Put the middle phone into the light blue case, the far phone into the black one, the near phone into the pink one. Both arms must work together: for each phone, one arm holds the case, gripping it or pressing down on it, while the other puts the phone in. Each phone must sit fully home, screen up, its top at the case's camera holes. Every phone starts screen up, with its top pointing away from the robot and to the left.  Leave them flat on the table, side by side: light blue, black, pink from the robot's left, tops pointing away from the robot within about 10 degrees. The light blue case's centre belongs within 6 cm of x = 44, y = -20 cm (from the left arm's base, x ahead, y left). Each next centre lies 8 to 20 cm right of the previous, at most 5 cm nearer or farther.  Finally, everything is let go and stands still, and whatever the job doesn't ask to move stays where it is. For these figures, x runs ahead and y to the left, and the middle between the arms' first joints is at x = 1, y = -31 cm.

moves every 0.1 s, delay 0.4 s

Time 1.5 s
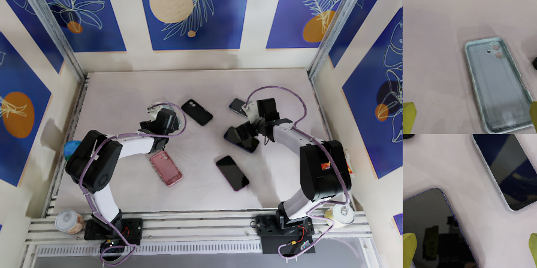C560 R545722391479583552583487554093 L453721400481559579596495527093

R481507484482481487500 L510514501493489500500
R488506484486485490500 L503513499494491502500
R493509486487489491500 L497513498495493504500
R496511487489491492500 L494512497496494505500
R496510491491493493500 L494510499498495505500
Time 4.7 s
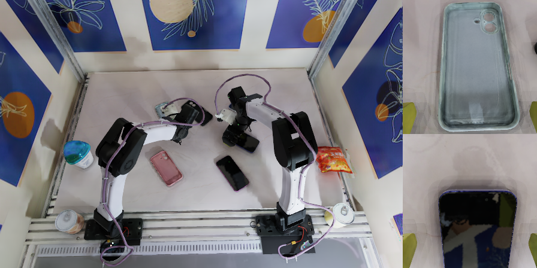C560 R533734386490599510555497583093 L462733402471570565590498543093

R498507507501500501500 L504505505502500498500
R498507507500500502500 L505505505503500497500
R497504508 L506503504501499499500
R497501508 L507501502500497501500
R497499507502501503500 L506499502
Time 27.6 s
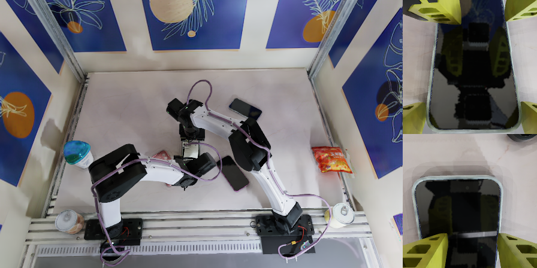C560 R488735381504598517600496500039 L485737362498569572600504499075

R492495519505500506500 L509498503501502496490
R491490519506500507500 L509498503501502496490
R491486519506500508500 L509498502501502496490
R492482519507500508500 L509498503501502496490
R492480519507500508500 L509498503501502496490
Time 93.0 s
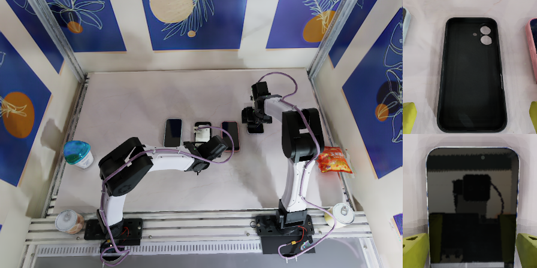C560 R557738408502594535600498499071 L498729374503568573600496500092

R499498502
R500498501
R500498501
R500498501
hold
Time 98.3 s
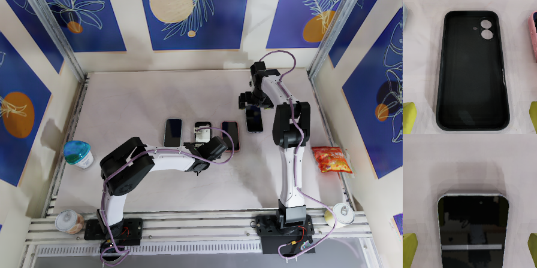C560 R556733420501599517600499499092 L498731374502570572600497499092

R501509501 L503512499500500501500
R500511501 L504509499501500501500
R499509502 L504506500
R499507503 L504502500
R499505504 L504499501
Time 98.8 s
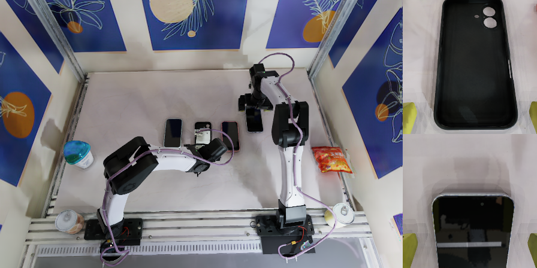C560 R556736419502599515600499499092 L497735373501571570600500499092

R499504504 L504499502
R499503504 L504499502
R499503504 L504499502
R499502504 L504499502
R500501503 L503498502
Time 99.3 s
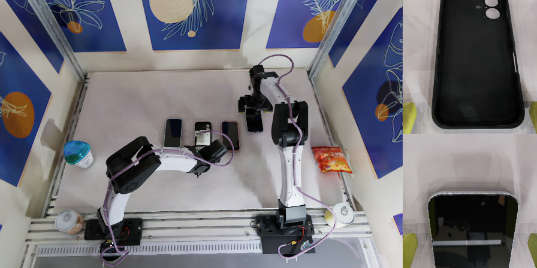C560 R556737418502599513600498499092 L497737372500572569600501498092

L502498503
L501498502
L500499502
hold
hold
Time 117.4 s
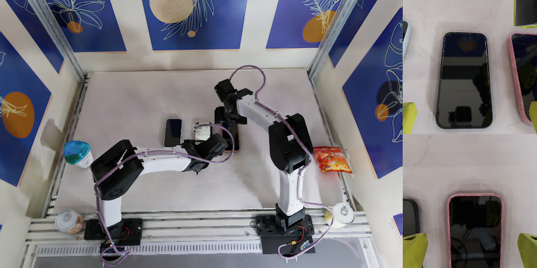C560 R530722396503594533600497498078 L498719373508565576599489499092

R520485491504497504500 L469514488493506505500
R519484491505497504508 L471513488492506505500
R519484492505496504508 L470514487492507505500
R525485489504497504500 L461516485491507505500
R520485491504497503500 L469515486492507505500
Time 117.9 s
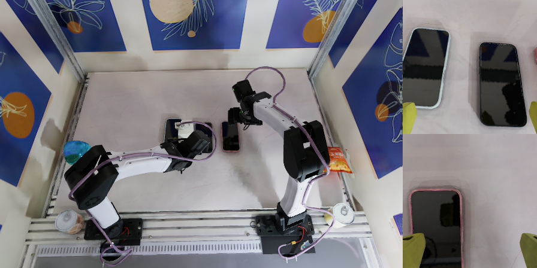C560 R544719394505593536600496497078 L481714372504564576599490504092

R518485492505497503500 L471514486492507504500
R517487490505496503500 L471515486491508504500
R522487489505496504500 L462517484490508505500
R518487491505497504500 L472516486491508504500
R514486493505497504506 L475516485491509504500
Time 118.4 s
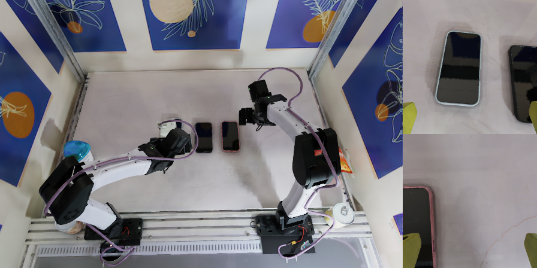C560 R554716392505592538600496496086 L468711371503565576599491504092

R509488493505496504506 L474517484490509504500
R509489492504496504500 L467517484489509504500
R508490492504497504500 L475516485490509504500
R504490494504497503500 L482517485490510503500
R499491494504497503500 L487520485490510503500
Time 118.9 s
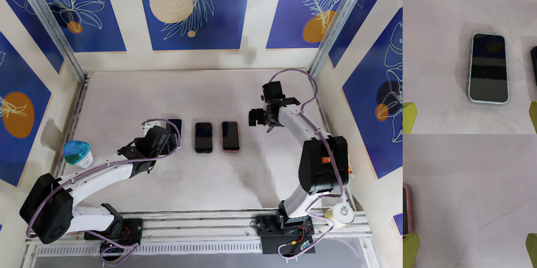C560 R562715390505591540600496497091 L452710369501567574600492505092

R497492495503497504500 L487521486490509502500
R497491495503497504500 L490519487491509502500
R497491495503498504500 L495518489492510501500
R497491495504498504500 L498518489492510501500
R497491495504498504500 L500518490492509500500
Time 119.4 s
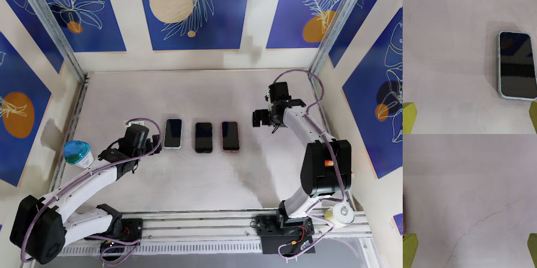C560 R566714389505591541600496498091 L439708367499570572600495506092

R497491494504498504500 L501518491492508500500
R498492496503498503500 L501518491493508500500
R498495499502499502500 L501517491493508500500
L503516492494508499500
L506516493494508499500
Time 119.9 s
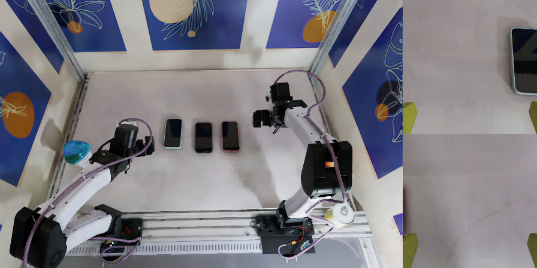C560 R566713388503591542600498499091 L434708366499571570600496505092

L508517493494508499500
L509518493494507499500
L509518493494507499500
L508518493494507499500
L508514495495506499500
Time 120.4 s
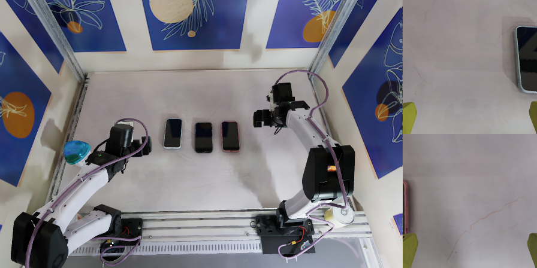C560 R566712388501590543600499500091 L432707365499571570600497504092

L506509498496504499500
L504506500498502499500
L502504500
hold
hold
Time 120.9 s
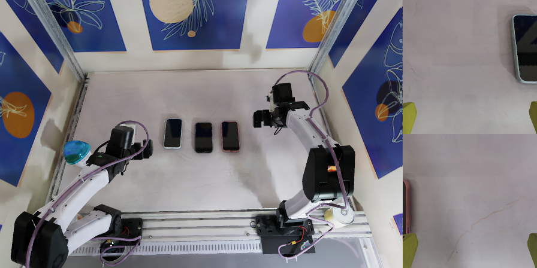C560 R565712388501590543600499500091 L434711364503574567600496499092

hold
hold
hold
hold
hold
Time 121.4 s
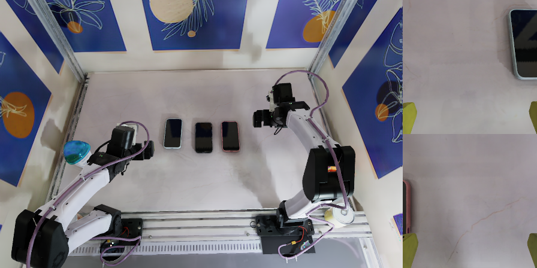C560 R565712388501590544600499500091 L434712363505575566600496498092

hold
hold
hold
hold
hold
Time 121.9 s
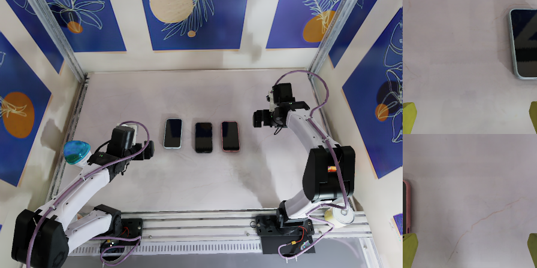C560 R565712388501590544600499500091 L434712363504575566600496498092

hold
hold
hold
hold
hold
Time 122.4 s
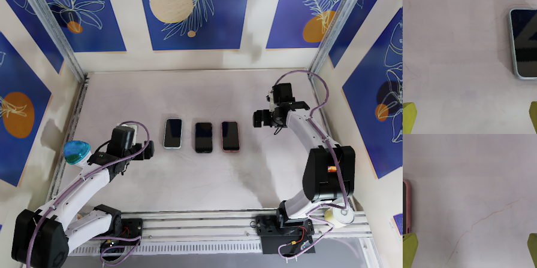C560 R565712388501590544600499500091 L434712363504575566600496498092

done
